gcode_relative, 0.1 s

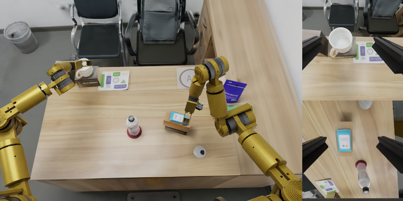R 435 -180 294, 0 1 -100, -94 33 0, 90. L 776 377 306, 66 1 -75, 0 -100 0, 90. Camera 9 -7 1324, 45 0 -89, -3 -100 -2

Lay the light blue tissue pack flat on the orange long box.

M2
